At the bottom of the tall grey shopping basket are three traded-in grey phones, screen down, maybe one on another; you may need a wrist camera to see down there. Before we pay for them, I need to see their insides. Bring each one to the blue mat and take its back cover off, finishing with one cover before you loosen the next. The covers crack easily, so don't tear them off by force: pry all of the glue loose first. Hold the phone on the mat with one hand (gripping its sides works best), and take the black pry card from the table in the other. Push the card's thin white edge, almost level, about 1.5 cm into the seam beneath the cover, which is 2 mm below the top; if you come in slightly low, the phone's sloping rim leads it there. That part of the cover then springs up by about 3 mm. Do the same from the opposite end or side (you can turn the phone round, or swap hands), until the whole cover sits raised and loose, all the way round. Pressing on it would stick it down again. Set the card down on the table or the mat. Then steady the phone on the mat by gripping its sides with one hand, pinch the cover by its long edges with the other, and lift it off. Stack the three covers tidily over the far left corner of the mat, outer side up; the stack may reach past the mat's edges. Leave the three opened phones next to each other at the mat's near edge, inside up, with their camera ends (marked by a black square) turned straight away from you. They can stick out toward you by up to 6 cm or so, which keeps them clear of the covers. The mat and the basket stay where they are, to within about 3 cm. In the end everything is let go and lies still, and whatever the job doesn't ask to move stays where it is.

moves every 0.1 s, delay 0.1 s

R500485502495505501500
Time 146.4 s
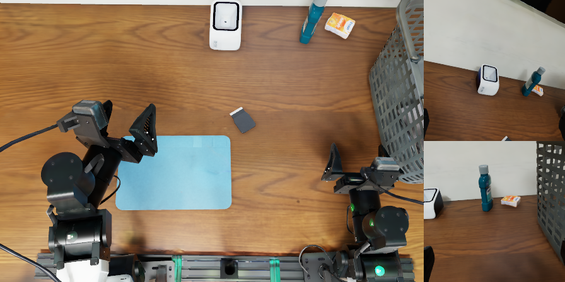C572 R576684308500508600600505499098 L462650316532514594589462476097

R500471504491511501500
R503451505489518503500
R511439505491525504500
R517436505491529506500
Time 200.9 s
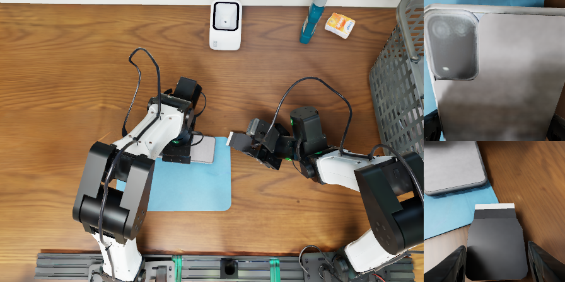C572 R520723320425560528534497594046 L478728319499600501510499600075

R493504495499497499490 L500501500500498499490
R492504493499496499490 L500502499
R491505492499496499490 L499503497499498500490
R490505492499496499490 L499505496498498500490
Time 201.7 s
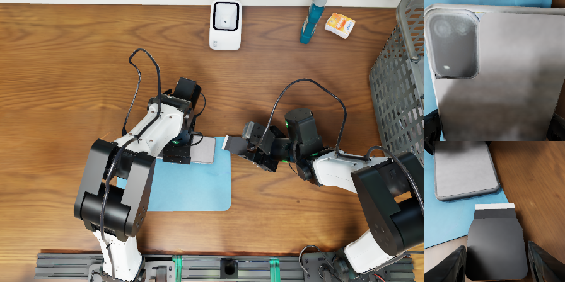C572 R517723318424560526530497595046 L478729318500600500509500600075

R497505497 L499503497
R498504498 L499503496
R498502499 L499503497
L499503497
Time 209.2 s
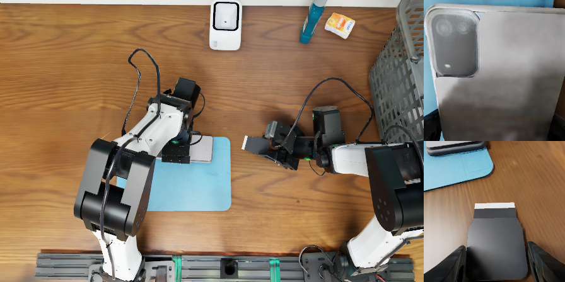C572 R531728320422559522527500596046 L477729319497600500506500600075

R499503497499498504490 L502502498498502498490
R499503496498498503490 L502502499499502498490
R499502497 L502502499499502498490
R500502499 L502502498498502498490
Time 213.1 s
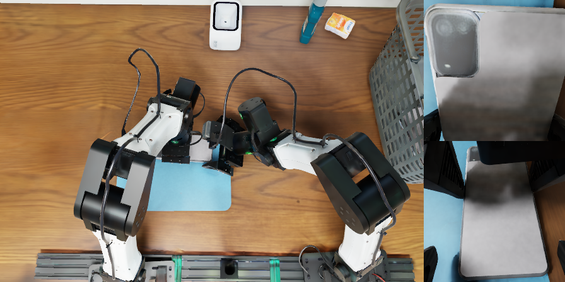C572 R494725316421561505509504600093 L477729319497600500506500600075

R488493504503498504500 L502502498498502498490
R487494503503498504500 L502502498498502498490
R487495503503498504500 L502502499499502498490
R487494502503498504500 L502502499499502498490
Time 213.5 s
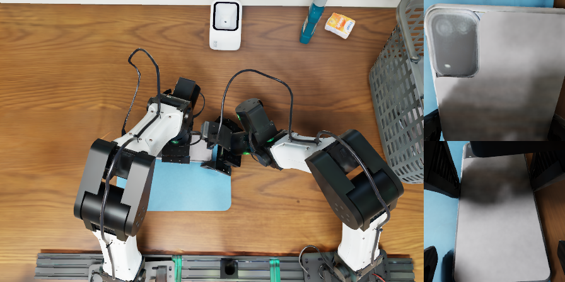C572 R492727316421561505509504599093 L477729319497600500506500600075

R488491502503498504500 L502502498498502498490
R490489502503498504500 L502502498498502498490
R491489502503498503500 L502502499499502498490
R491489502503498503500 L502502499499502498490
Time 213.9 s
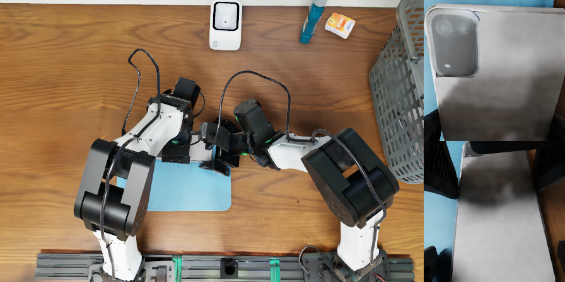C572 R491728316421561505509504599093 L477729319497600500506500600075

R491489502503498504500 L502502498498502498490
R492489501503498504500 L502502498498502498490
R493490501502498503500 L502502499499502498490
R495492500 L502502499499502498490
R496493500 L502502498498502498490
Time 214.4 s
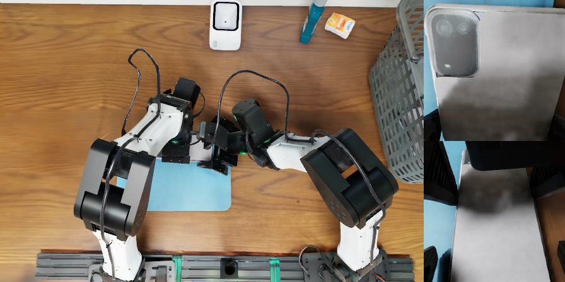C572 R490727317420559506509502600093 L477729319497600500506500600075

R498495498 L502502498498502498490
R499496498 L502502499499502498490
R499496498 L502502499499502498490
R500497499 L502502498498502498490
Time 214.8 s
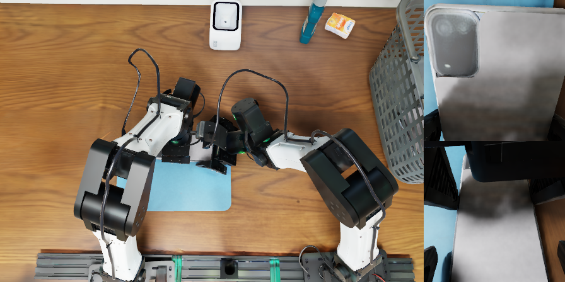C572 R489726317419559505508502600093 L477729319497600500506500600075

R500497500 L502502498498502498490
R500497500 L502502499499502498490
R500497500 L502502499499502498490
R500497501 L502502498498502498490
R500497501 L502502498498502498490
R500497501 L502502499499502498490
R500497501 L502502499499502498490
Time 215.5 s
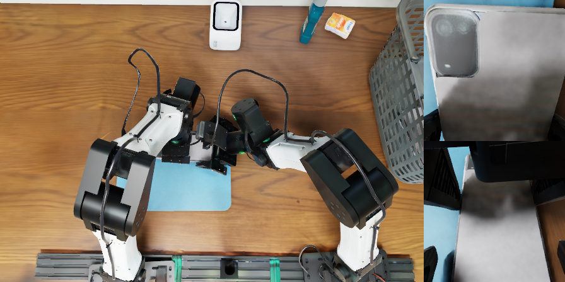C572 R489726317419559504507503600093 L477729319497600500506500600075

L502502499499502498490
L502502498498502498490
L502502498498502498490
L502502499499502498490
R500501500500500500467 L502502499499502498490
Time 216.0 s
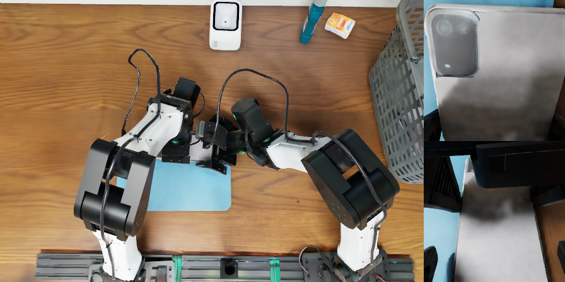C572 R489725317419558505507502600093 L477729319497600500506500600075

R500501500500500500467 L502502498498502498490
R500501500500500500484 L502502498498502498490
R500501499500500500492 L502502499499502498490
R500501499500500500492 L502502499499502498490
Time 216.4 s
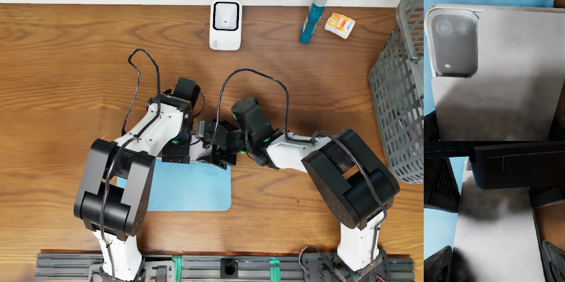C572 R489725317419558505507502600068 L477729319497600500506500600075

R500501499500500500492 L502502498498502498490
L502502498498502498490
L502502499499502498490
L502502499499502498490
L502502498498502498490
L502502498498502498490
R501501499 L502502499499502498490
R501501499 L502502499499502498490
R501502499 L502502498499502498490
R501502499 L502502498498502498490
R501501499 L502502498498502498490
L502502499499502498490
L502502499499502498490
L502502498499502498490
R500496501501500500490 L502502498498502498490
R499491502502500501490 L502502498498502498490
R499486503503500502490 L502502499499502498490
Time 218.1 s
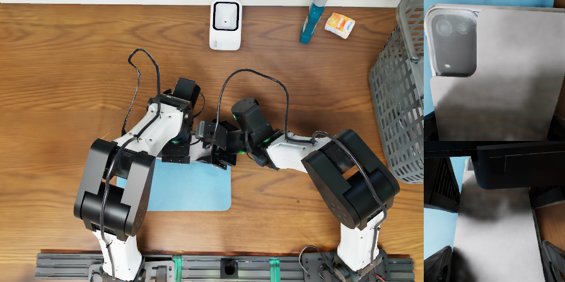C572 R489725317419558505507502600068 L477729319497600500506500600075

R498483503504500503490 L502502499499502498490
R499483503504500502490 L502502499499502498490
R501484503503500502490 L502502498498502498490
R514488501 L502502498498502498490
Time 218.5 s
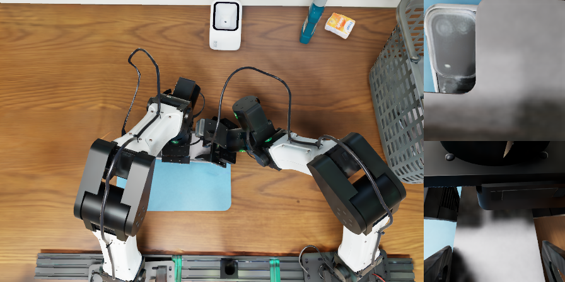C572 R488720318417556507507498600068 L477729319497600500506500600075

R528492499500500500490 L502502499499502498490
R538495497498500499490 L502502499499502498490
R541494500499500499490 L502502498498502498490
R540493499 L502502498499502498490
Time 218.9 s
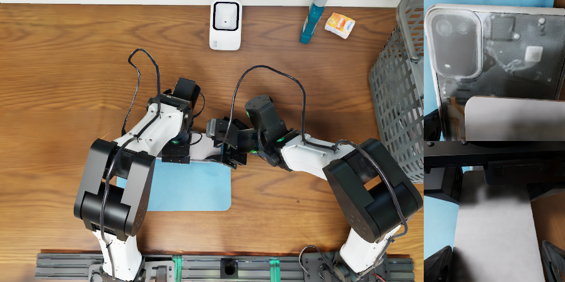C572 R497718316418557506509501600068 L477729319497600500506500600075

R539493498501498500490 L502502499499502498490
R540491497 L502502499498502498490
R540487498502497500490 L502502498498502498490
R538480501503496501490 L502502499499502498490
